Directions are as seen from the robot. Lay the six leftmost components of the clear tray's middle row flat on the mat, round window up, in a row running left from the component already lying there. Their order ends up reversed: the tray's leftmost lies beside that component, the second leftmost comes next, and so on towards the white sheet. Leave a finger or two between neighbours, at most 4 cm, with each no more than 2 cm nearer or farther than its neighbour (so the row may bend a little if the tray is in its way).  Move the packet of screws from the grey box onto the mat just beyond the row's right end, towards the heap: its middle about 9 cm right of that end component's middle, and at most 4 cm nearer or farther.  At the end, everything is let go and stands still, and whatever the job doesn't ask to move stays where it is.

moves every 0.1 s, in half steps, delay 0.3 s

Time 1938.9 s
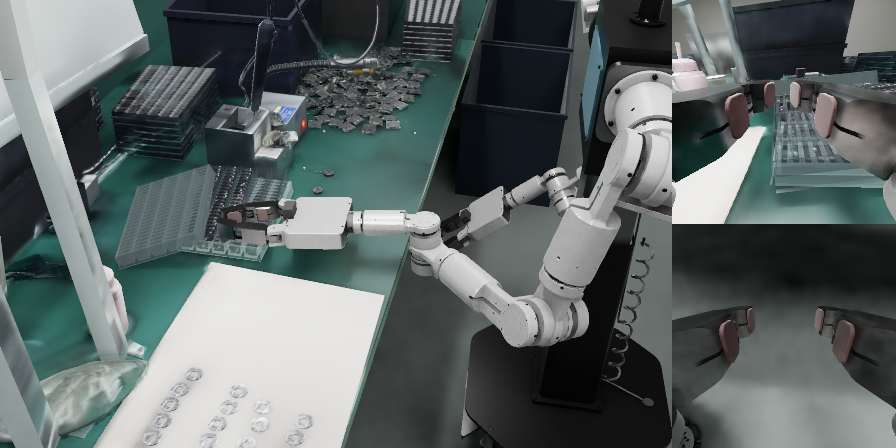C536 R577900771427567516520499598101e710772723 L439774627402510515516509598035e590771540 E500528

L500504500
L500504500
L500506500
L500504500
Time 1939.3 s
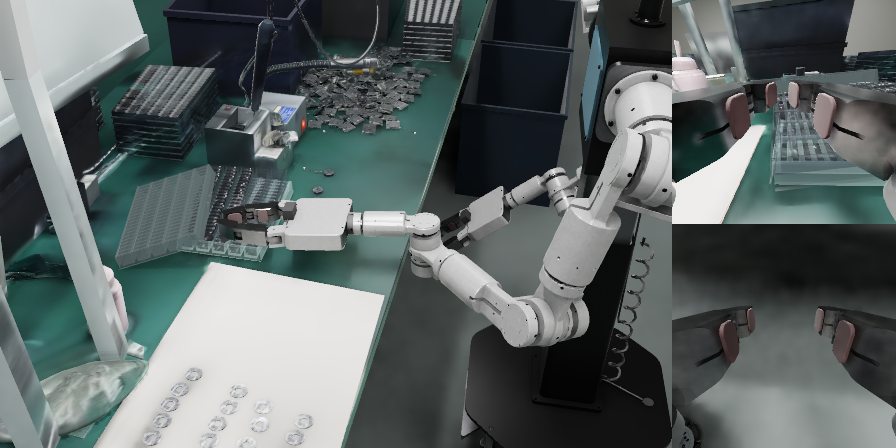C536 R577900771427567516520499598101e710772723 L439775627402510515516509598030e590771540 E500528

L500504500
L500506500
L500504498e509504504
hold
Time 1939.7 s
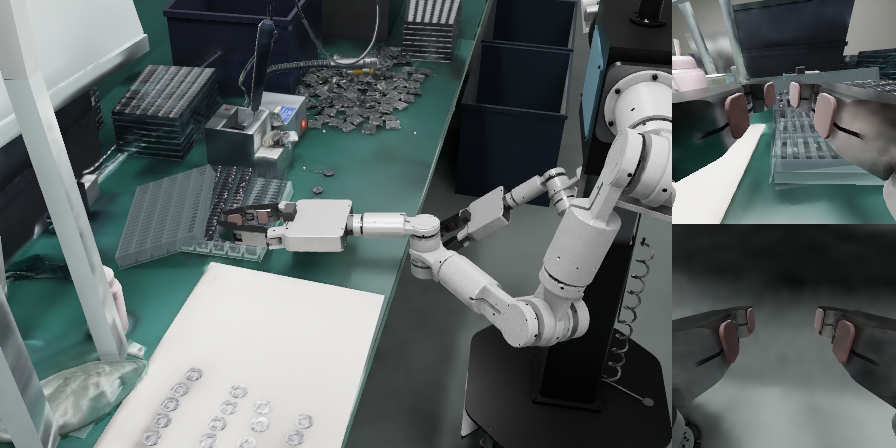C536 R577900771427567516520499598101e710772723 L439776627402510515516509598031e590771540 E500528

hold
hold
hold
hold
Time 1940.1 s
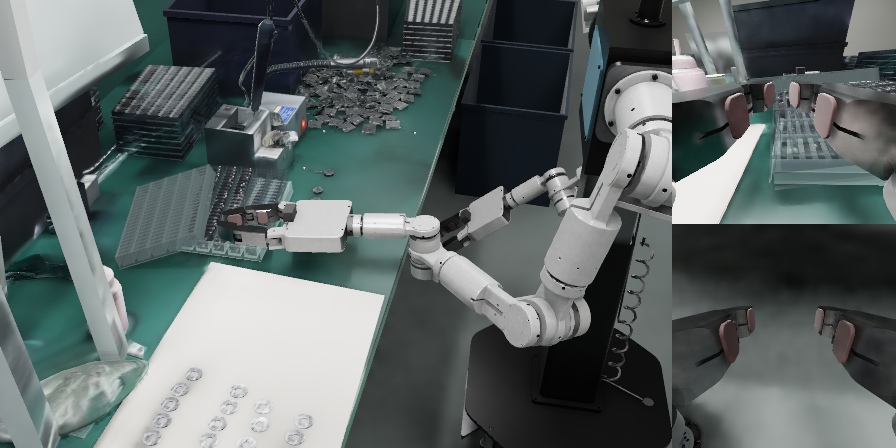C536 R577900771427567516520499598101e710772723 L439776627402510515516509598031e591771540 E500528

hold
hold
L500502500500500500494
L500502502500500500494
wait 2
